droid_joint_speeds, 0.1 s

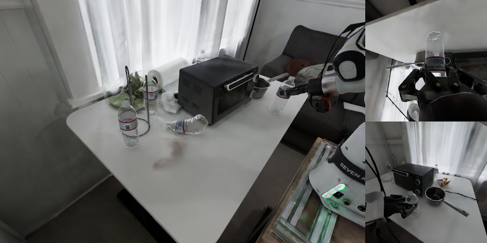R joints -32 8 -29 -154 117 132 -157, 314 -349 121, 79 -16 -59, 19 98 0, 55. Camera 135 572 530, 52 -57 -63, -69 -72 7

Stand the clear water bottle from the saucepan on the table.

[0.00, 0.00, 0.00, 0.00, 0.00, 0.00, 0.00, 0.00]
